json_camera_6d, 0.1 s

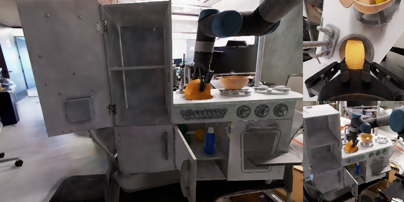R 215 -66 681, -2 92 39, 40 37 -84, 41. Camera 421, -6 -97 -23
{"arm": {"position": [0.215, -0.066, 0.681], "rotation": [0.916, -0.137, 0.376, 0.400, 0.371, -0.838], "gripper": 0.041}}

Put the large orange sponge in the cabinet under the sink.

{"arm": {"position": [0.210, -0.130, 0.643], "rotation": [0.889, -0.183, 0.421, 0.459, 0.375, -0.806], "gripper": 0.000}}
